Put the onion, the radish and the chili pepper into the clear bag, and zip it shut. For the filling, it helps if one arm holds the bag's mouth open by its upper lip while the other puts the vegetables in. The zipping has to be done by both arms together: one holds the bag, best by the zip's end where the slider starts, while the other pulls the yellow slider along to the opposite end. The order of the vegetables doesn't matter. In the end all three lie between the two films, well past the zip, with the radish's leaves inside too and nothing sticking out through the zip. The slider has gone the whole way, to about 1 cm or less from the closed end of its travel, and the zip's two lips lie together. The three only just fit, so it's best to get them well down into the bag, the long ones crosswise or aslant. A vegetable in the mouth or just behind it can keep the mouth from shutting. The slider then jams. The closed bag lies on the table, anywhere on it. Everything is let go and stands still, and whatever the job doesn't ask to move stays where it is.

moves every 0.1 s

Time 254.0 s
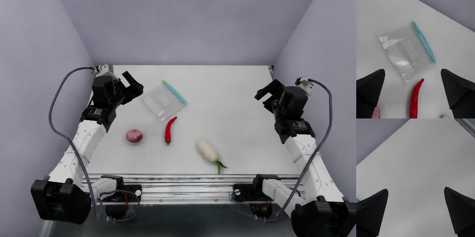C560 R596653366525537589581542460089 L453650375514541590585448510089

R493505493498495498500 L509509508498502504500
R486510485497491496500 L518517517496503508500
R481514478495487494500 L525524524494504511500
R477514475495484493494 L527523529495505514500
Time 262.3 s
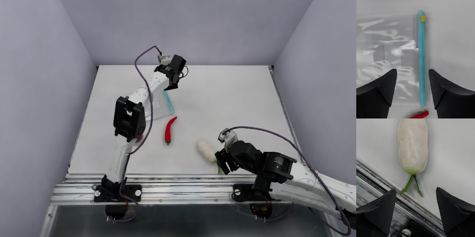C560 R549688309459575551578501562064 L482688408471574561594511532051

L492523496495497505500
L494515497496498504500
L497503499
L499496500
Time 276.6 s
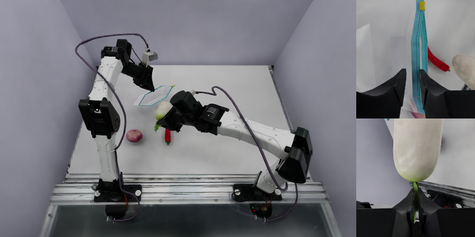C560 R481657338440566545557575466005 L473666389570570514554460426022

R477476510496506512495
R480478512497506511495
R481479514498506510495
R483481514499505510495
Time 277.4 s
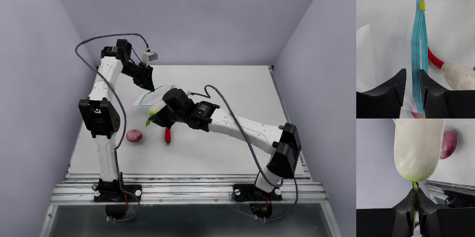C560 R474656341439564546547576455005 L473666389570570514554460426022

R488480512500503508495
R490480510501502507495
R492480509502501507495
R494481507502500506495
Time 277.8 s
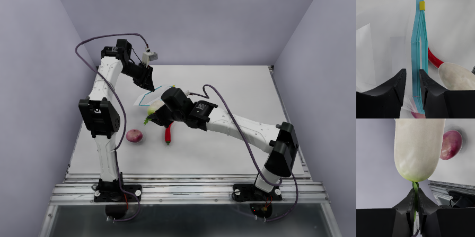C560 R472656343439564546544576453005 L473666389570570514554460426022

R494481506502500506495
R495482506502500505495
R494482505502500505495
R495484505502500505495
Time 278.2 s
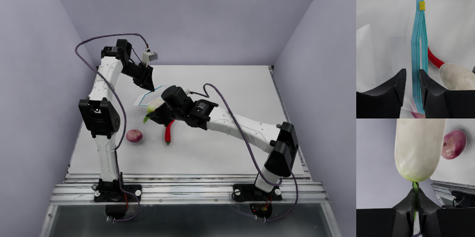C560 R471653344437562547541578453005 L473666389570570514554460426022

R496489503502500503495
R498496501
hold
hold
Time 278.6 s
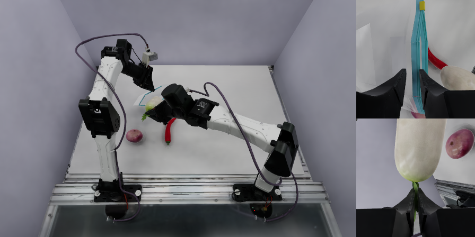C560 R471651345436560548539580454005 L473666389570570514554460426022

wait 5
R503501507500498501495
R505501515
R504506521
R501512524
R497515521501497500495
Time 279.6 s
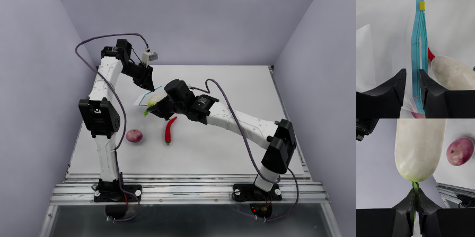C560 R472653351436560548538579452005 L473666389570570514554460426022

R495516519502496500495
R496514519502497500495
R497512521503498500495
R498512521503499500495
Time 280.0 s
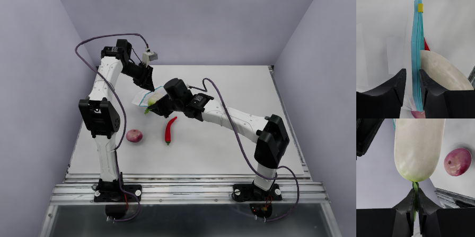C560 R471659357436561547539579452005 L473666389570570514554460426022

R498512522504499500495
R498513522504500499495
R496513523504501499495
R495513522505501499495
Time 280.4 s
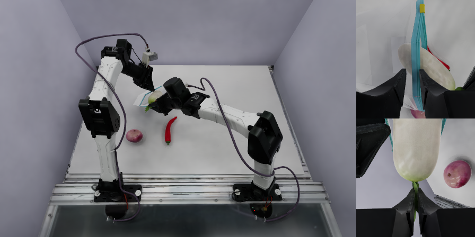C560 R470665364437561549539579453005 L473666389570570514554460426022

R495513523505502498495
R496514525506503498495
R496513527506505497495
R497513528506506497495
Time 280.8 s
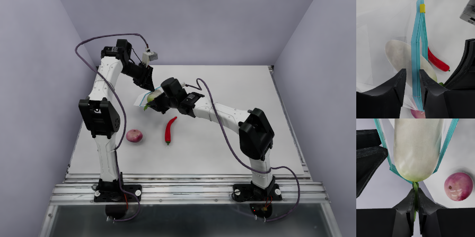C560 R467670369439560552539579453005 L473666389570570514554460426022

R497513528505506496495
R498513528505506496495
R499513529504507495495
R498515525505509493495
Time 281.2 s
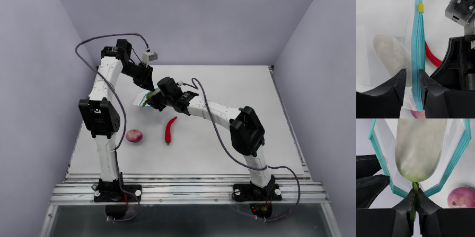C560 R464674377443560557538580454005 L473666389570570514554460426022

R496515520506510491495
R499515512505509491495
R500515507505510490495
R499514501505509490495
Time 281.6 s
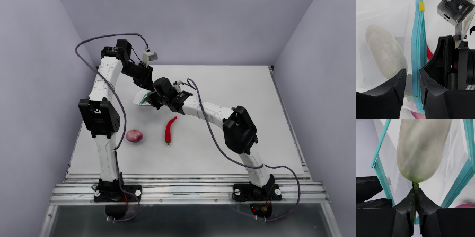C560 R463677382451559564538581455005 L473666389570570514554460426022

R497512500505510491495
R498512501504510491495
R501513501503509491495
R503514500502507493515
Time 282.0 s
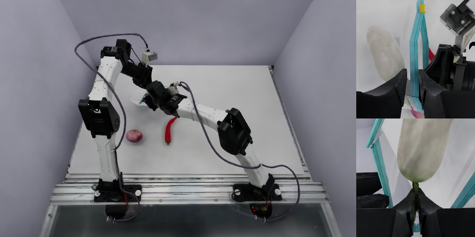C560 R460679383458558570540581457006 L472667389570570514554460426019

R505515497501506494515 L502500499500500500506
R507513497500505495514 L502500499500500500506
R507512498500504496500 L502500499
R507512498499503496500 L502500499501501500506
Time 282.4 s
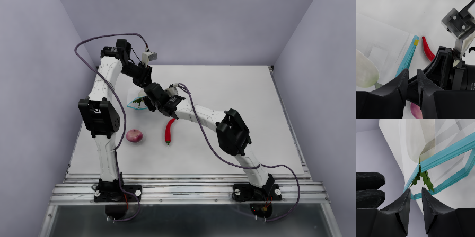C560 R460679382461557572540581457019 L472666389570570514555460426015

R507512498499503496500
R506512497499502496500 L501500499500500500506
R506512497499502496500
R506513496499501496500 L500498499501500500506
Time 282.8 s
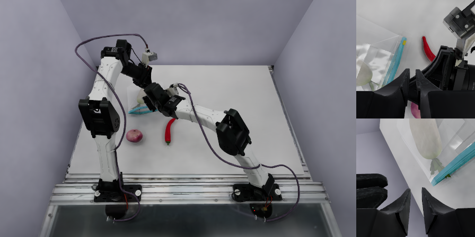C560 R460680383462557573540581457019 L472667389570570514555460426011

R505512496499501496500 L500498499
R504509497499501497500 L500497499501500500506
R501502499 L500494500
L500494500502500500506
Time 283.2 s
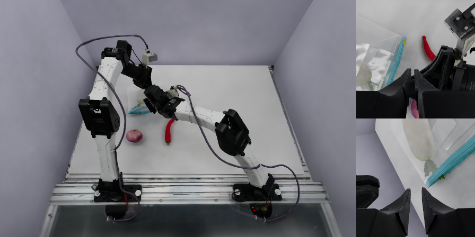C560 R461682382465558573542580456019 L472668389570570514555460427007

L500494500
L500494500502500500506
L500495500
L500497500501500500506
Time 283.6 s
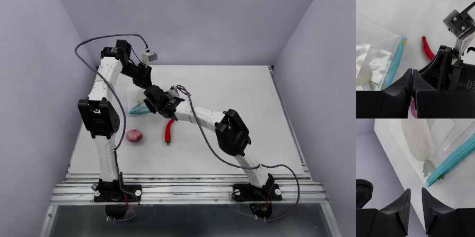C560 R461683382465559573542579456019 L472667389570570515555461426003

hold
L500501500499500500506
hold
R499498500
R505489489504495497500
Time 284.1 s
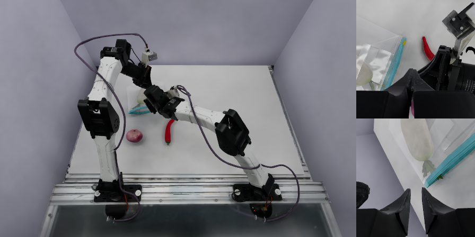C560 R461683382465559573542579456019 L472666389570570515555461426000

R510481478508491493500
R511478476509491493500 L500502500
R511458475514488493500 L500503500
R510441480519486495500 L500504499
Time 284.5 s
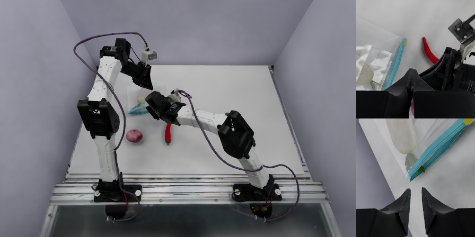C560 R465686373466562571555574462019 L472665389570569516554462425000

R514445485522484493500 L500505499
R515452490522483491500 L500506500
R513461495523482489500 L500506500
R512468497522482488500 L500506501
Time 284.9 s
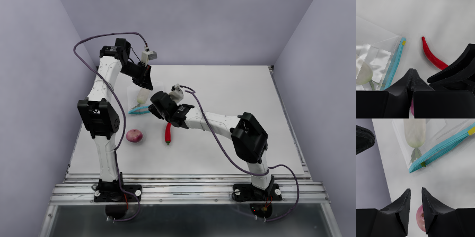C560 R470678369461554574567572483019 L472665389570570515555461426000

R512470498522481488500 L495513500505505503514
R512467498522481488500 L491519498511510505510
R511464497522480489505 L486524497517514507518
R511463497522480490505 L484517498524517509508
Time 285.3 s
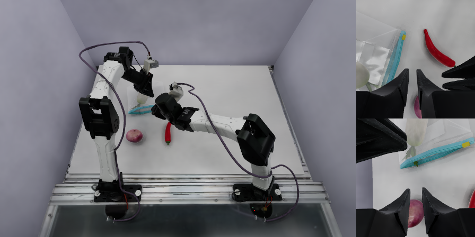C560 R473677367456550575578562505022 L471676385569572508550461422017

R512464498522480490505 L482504503531518509517
R513466499522480490500 L480499507534518509511
R513467499522479489500 L478501508534518509518
R512467498522479489500 L477507508532518510511
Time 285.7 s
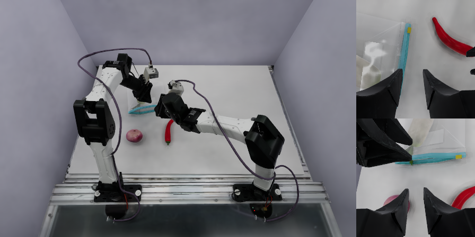C560 R478674366449545573583549527025 L467681383567573513537482409037

R512466497522479489500 L477511508531518510517
R511467496522479490500 L478510508530518510511
R508470497518484494500 L482502510525514508508
R508471498518484494500 L487493511520509506500
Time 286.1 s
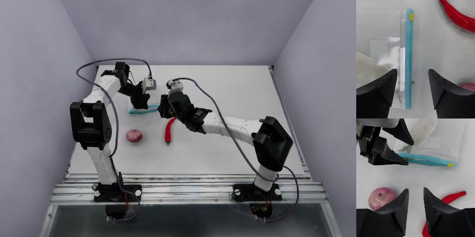C560 R481672365443542571582534546025 L463688383564575516523501403050

R509471497519483493500 L491487512516505504500
R508473498516486495500 L493487507512503503500
R509471498516486495500 L493488504509501503500
R507470498516486496500 L493489503507501502500
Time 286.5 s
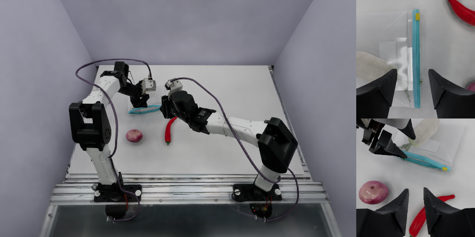C560 R484670364439540568579521558025 L462687385564575520520509402050

R508473497515486495500 L494490502506500502500
R509474497515486495505 L496493502504500501500
R508474497515486495505 L498499501
R509476496515486495500 L500502500
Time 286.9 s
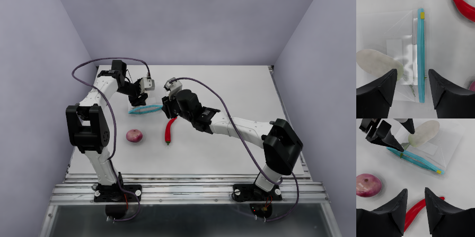C560 R486668364435539565573509567029 L461684385563574524520515403050

R507477496513488496500 L500504499
R505479497511490499500 L500504499
R503480498508493501500 L500503499
R503483498506495502500 L501502500
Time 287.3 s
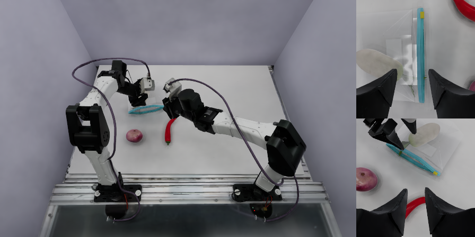C560 R487667363433539563569502572029 L461684385563574524520514403050

R502482499505496503500
R502482499505496504500
R502482500505497504500
R500486500504498503500
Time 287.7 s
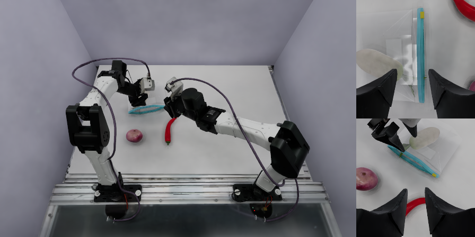C560 R488664363431536563567500574029 L461684385563574524520514403050

R498492500502499502500
R498499500
R499502500
R499503500
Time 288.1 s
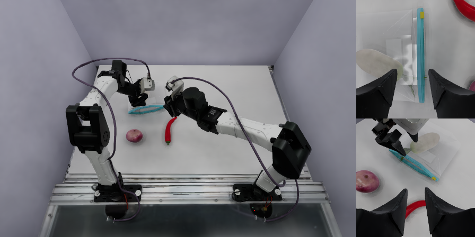C560 R488662363429533562566500575029 L461684385563574523520514403050

R500503500
R500503501
R500503500
R499503500
R499503500
R499503500
R499502500
R499502500
R499502500 L499510500500500500494
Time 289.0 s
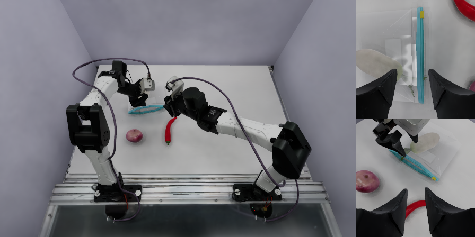C560 R488662363429533562566500575029 L461685385563575523520514403050

R499502500 L499520499500500500494
R500502500 L499522499500500500490
R500502500 L498526498499500500488
R500502501 L498523500500500500490
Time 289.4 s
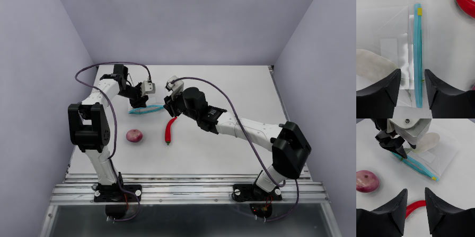C560 R488662363429533562566500575029 L461690385563575522520513403036

R500502500 L498519501501500500495
R499502500 L498518500
R499502500 L498516501
L498515501
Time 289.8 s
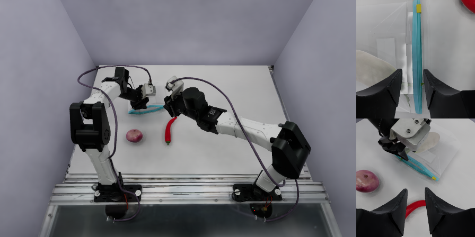C560 R488662363430534562566500575029 L461694385563575523520513403034

L498514500
L498514499
L498514499
L498512499
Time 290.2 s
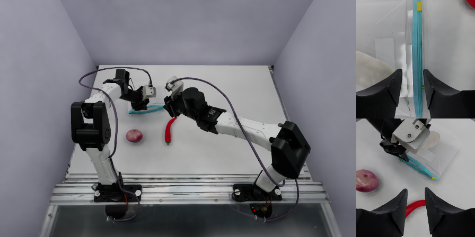C560 R488663363430534562566500575029 L461697385563575523520513403034

L498510499
L498508498
L498507497500500500494
L498507497499500500494
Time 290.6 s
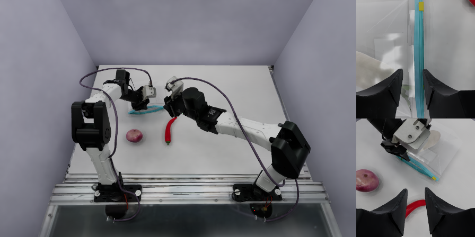C560 R488663363430534562566500575029 L461698386563574524520514403031

L498507496499500500488
R500498500 L498505497499500500488
R500498500 L498504497499500500489
R500498500 L498501499500500500493
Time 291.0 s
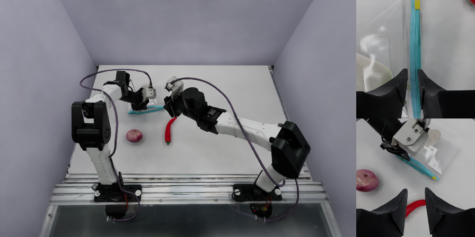C560 R488663363430534562566500575029 L461699385563575523520513403017

hold
R500498500
R500498500
hold
L500500500500500500494
L500500500500500500494
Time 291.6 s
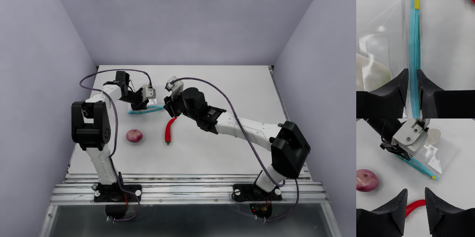C560 R488663363430534562566500575029 L460699385563575523520513403013

L500500499500500500492
L500499500500500500494
L501499500500500500495
L501498501
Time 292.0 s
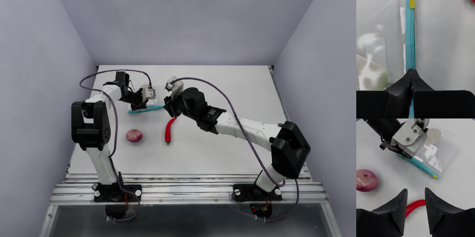C560 R488663363430534562566500575029 L460700384563575523520513403000

L501498501
L501498501
L501498501
L501498501
L501498501
L501498501
L501498501
L501498501
L501498501
L501498501
L501498501
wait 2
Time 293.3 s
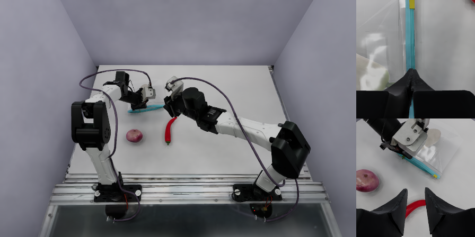C560 R488663363430534562566500575029 L460700385563575523520513403000

hold
hold
R498501502497503503500 L501485500500500500506
R497503503493505506500 L502470500499499500506
R496505505491508509500 L503457500499498500506
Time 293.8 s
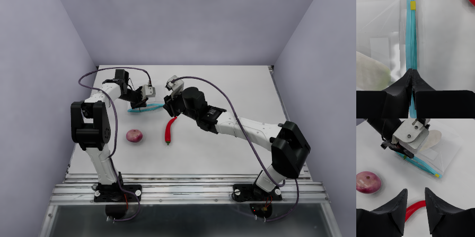C560 R487662363429534562567505574029 L460696386563574523520513403002

R495509507488510510500 L508451499496493498515
R494513508487511511500 L514451494492489497515
R494514509487511510500 L518454492490487497511
R494516510487512510500 L520453492489484496515
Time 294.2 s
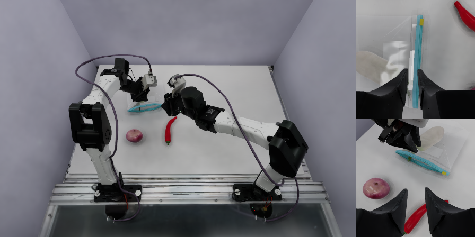C560 R486663363431534564572519567029 L464683388563574525528508404019

R494514510487512511500 L519453492488482496515
R494513510488512511500 L517456492489482496510
R495513510487512511500 L518454493489481496516
R494513511487513511500 L518456493488481496515
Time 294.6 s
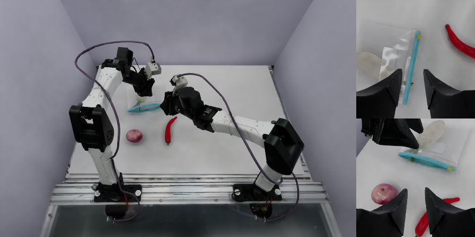C560 R484665365434536566575534556029 L470670388562574528542499409040

R494512511488512511500 L517458494488482497511
R494514511486514512500 L511474494490486498500
R494518511484515513500 L505496494490491499500
R493518512483516514500 L500514493490494501500
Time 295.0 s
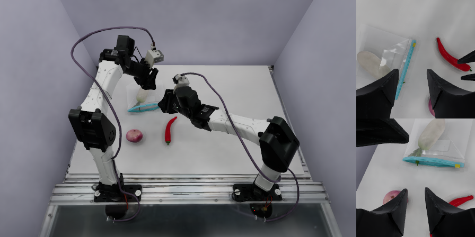C560 R482666367437536569575550542029 L474658387561573531552493415045

R493520512482517514500 L499515496492496501500
R494521511481517514500 L499511499495498501500
R494522511480517514500 L500508500497498501500
R495523511480517514500 L500507501
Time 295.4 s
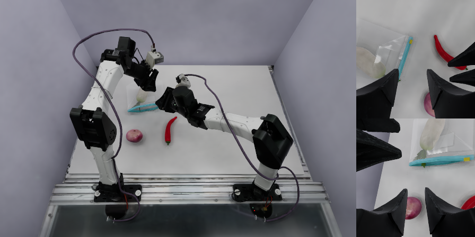C560 R479667369441538571572565525029 L474660387560575529554489416045

R495524510479517514500 L500504501
R495525510479517514500 L500502500
R496526509479517514500 L501502500
R496526509479518513500
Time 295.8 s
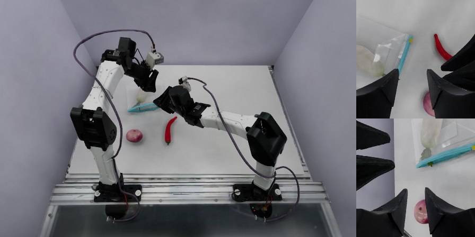C560 R476670371445543571561580500029 L473661386559576529555488417045

R496527509479518513500
R496527510479518513500 L501499502
R497529510479517513500 L500498502
R497534510479517513500 L500498501
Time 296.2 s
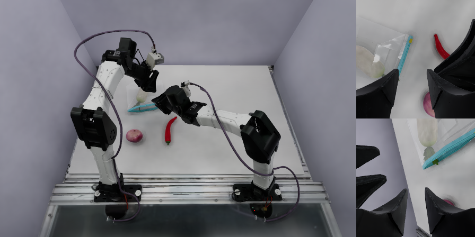C560 R474672374448547571546586477029 L474661387559576529555489417045

R497539511479517513500
R496543511480516512500
R497544511482515510500
R498540510485513508500
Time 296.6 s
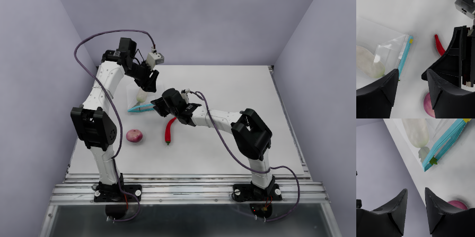C560 R471680376451553569530585456029 L474661387559575529555489417045

R500535509487511507500
R501529509490509506500
R501526508492508504500
R501524508493507503500
